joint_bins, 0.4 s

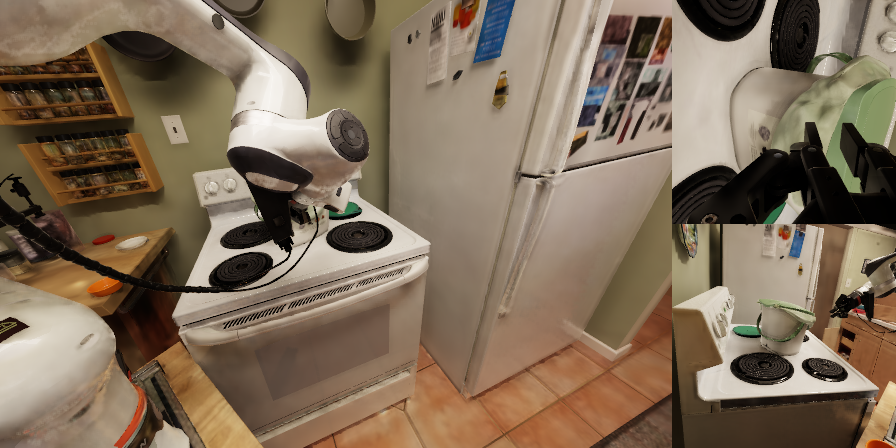R joints 17 -28 -36 -148 53 117 -31, 440 46 207, 29 82 -49, 10 49 87, 23. Camera 98 -396 394, 70 57 -42, 60 -80 -9

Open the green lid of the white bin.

152 201 96 140 209 61 78 1
